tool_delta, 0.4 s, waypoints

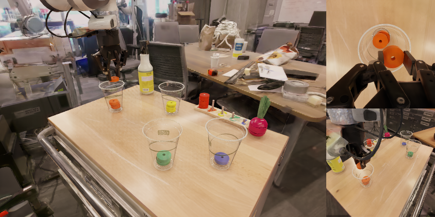R -189 217 665, -2 100 0, 70 1 71, 36. Camera 355, -1 47 88, 100 2 0

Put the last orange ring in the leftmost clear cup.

R501488496498498501490
